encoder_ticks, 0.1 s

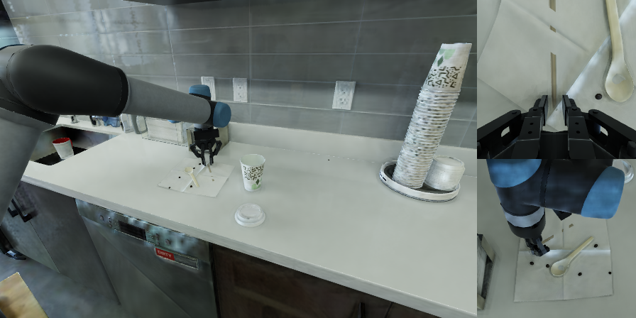R joints -189 -50 73 -113 -90 133, 746 13 26, 0 0 -100, -61 79 0, 20. Camera 12 -457 488, 81 36 -47, 39 -92 -3
-106,1479,2877,764,1023,3559,20

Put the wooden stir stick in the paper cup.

-107,1482,2877,761,1023,3558,20
